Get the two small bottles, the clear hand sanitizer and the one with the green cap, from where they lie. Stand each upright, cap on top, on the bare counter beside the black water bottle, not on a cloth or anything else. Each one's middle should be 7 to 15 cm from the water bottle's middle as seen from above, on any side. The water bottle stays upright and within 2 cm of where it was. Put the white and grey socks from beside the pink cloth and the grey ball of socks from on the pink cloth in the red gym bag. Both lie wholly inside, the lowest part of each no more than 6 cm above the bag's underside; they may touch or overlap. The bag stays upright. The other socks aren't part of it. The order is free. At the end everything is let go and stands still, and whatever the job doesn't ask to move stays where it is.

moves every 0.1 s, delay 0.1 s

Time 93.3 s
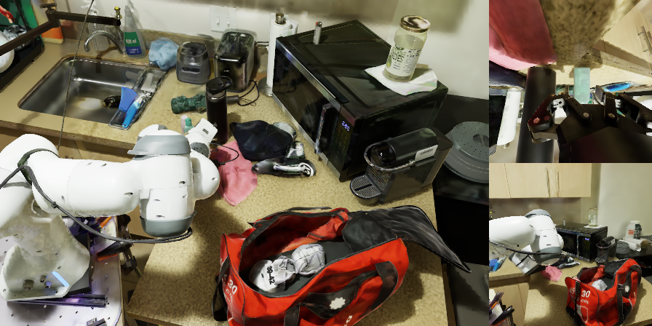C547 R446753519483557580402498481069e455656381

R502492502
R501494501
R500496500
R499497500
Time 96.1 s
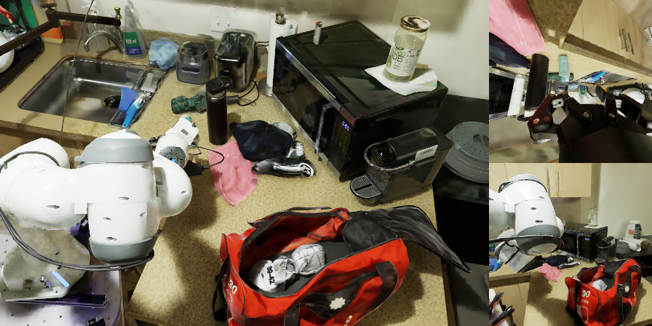C547 R436728492484556581402500481069e445632354

hold
R505506513494501499492
R510513526487503498492
R512515529485503497494
R517519536480504494500
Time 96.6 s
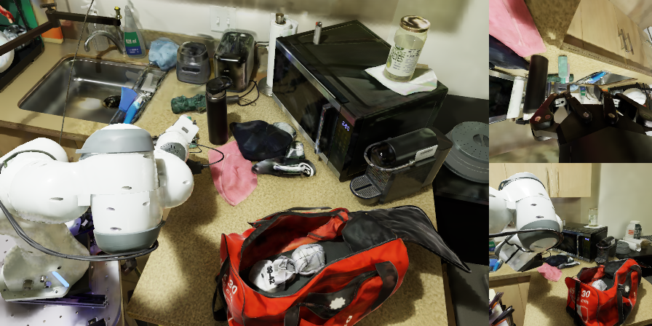C547 R436730496484561578402498482060e445627364

R521521537478504493500
R523519529480505493500
R526519530479505493500
R527522529477505493500
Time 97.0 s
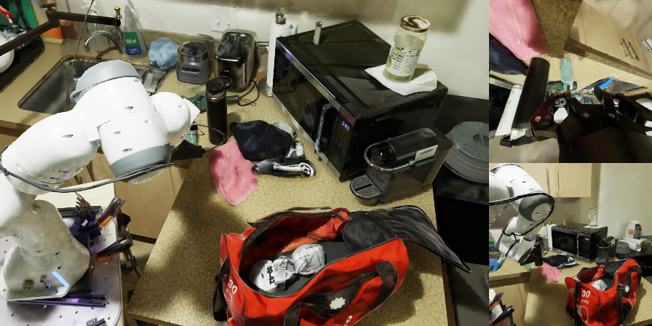C547 R438734508490574567401500484060e441615389

R525522522480505495500
R522525524482505496500
R518528523485504497500
R515528514488503499500
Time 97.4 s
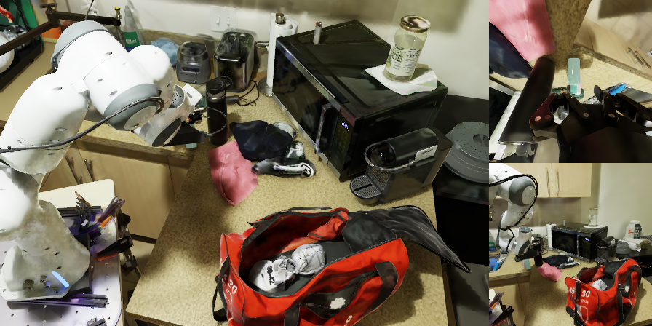C547 R442739517496584554401504487060e432608408

R511532510492503500500
R509533505494502501500
R508536502495502502500
R506536502496502503500
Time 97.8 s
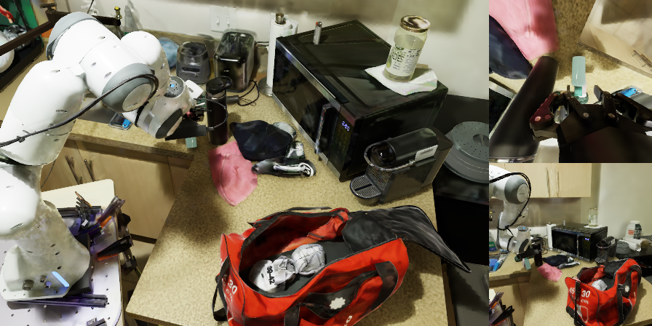C547 R444742522499587550401506488060e428609417

R504535503497502503500
R503533502497502503500
R503531502498502503500
R503530501498502503500
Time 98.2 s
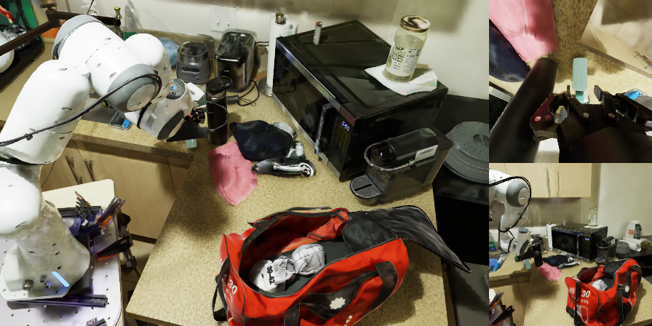C547 R444747524499587549401506488060e428612420

R504527500498502503500
R504526499498502502500
R504527499498502502500
R504525498498502502500
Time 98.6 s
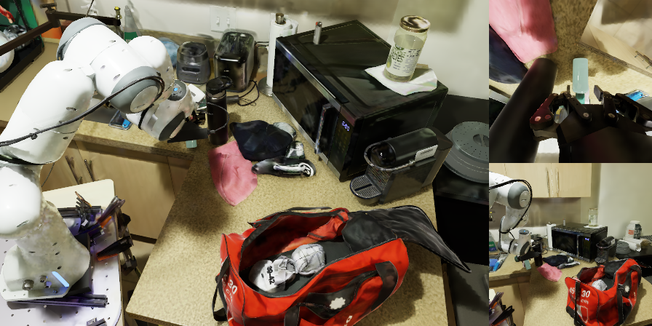C547 R444749525498587549401505488060e429614422

R503523498498502502500
R504521497498502502500
R504520496498502502500
R504520495498502502500
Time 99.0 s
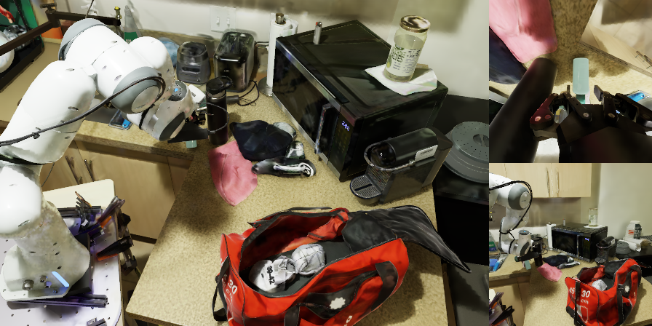C547 R444750526498587549401505488060e429615423

R503520495498502502500
R502518496
R502513498
R501507500
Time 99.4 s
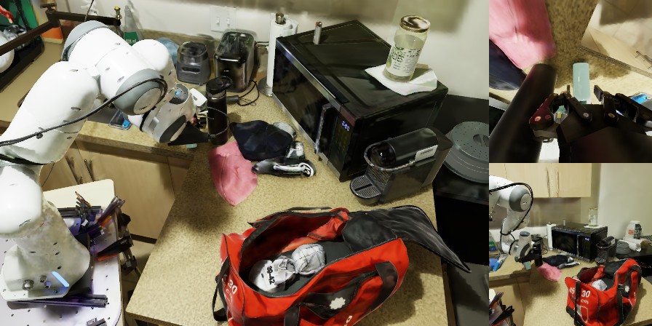C547 R444754524498588547401503490060e430617424

R501501500
R501498500
R500497500
R500497499
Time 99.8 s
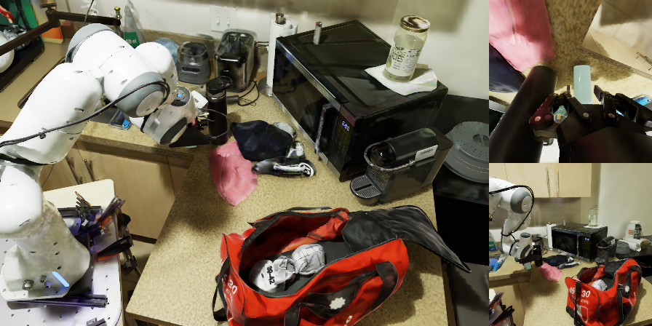C547 R445755525498588547401503489060e431618424

R499497499
R499497499
R499497499500500500460
R499497499500500500460
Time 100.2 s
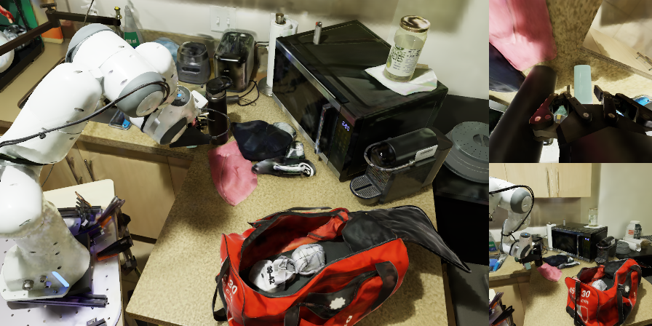C547 R445755525498588548401503489058e431618424

R499497499500500500460
R499497499500500500460
R499498498500500500460
R499498498500500500461
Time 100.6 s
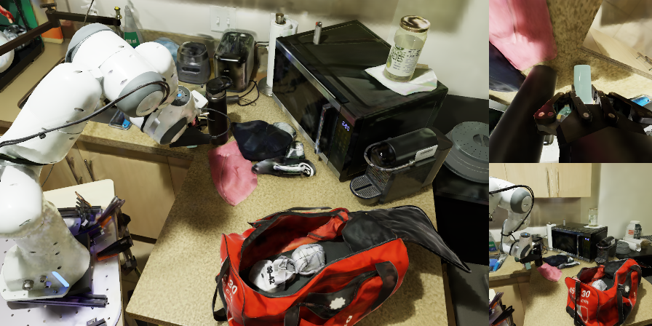C547 R445755525498588548401503489040e431618424

R499498498500500500461
R498499498
R498499498
R499499499
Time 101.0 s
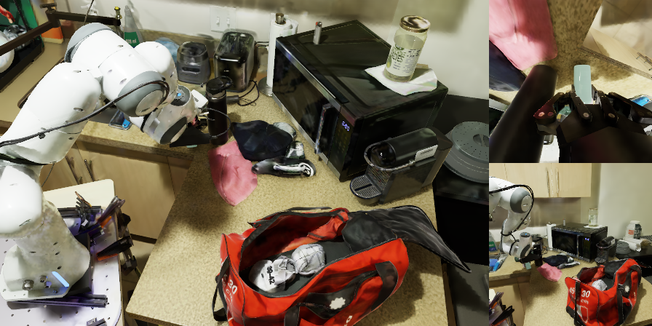C547 R445755524498588548401503489040e430618424

R499500499
hold
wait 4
R500498499502500501490
R499495498504500501490
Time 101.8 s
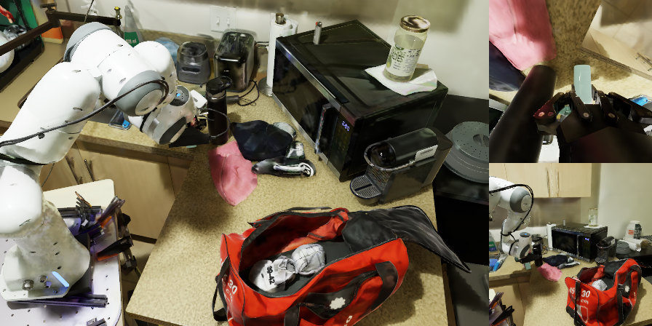C547 R444754524498588548401504489040e431618423

R500493497511499502490
R502493496516498502490
R503496495521497503490
R504500496524497504490
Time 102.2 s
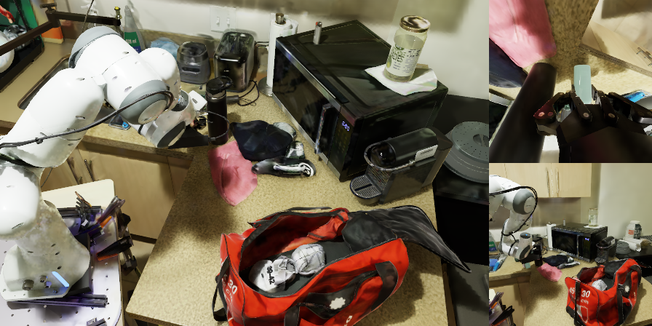C547 R445751523497582557401503490040e437621415

R504503499526497504490
R503503502527498505490
R502504505527498505490
R502503506527499505490
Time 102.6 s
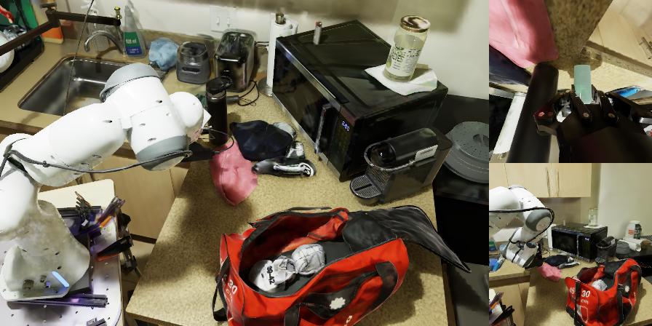C547 R446751519492569572401501488040e449636399

R503504509521500503490
R505505511515500501490
R504504513510500500490
R502502515506500499490
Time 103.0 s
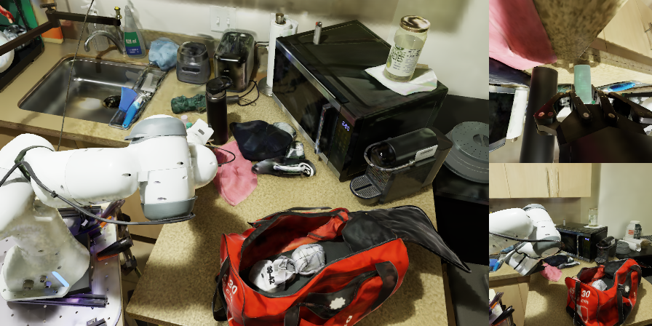C547 R446752518490557581401499488040e455651386

R501500513504499499490
R501500510503499498490
R502502508503499498490
R501503507502499498490
